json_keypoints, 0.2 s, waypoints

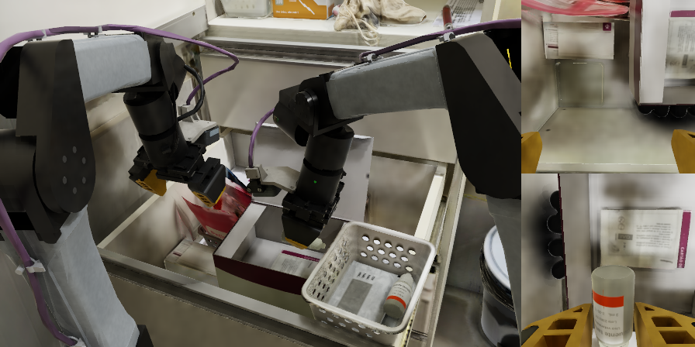R 288 54 -225, -4 26 -97, 96 -24 -11, 22. L 306 235 -163, 20 -6 -98, -26 -96 0, 82. Camera -241 -10 239, 82 18 -54, 16 -98 -9
{"right": {"points": [293.0, 23.0, -109.5, 267.3, 58.8, -223.2, 308.2, 48.5, -227.7]}, "left": {"points": [282.4, 242.1, -45.0, 292.3, 186.1, -162.5, 319.4, 284.8, -162.6]}}

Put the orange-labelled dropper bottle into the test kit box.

{"right": {"points": [299.5, 36.3, -163.4, 284.5, 70.1, -279.2, 321.7, 60.0, -280.5]}, "left": {"points": [282.4, 242.0, -45.1, 292.5, 186.6, -162.5, 319.3, 284.3, -162.7]}}
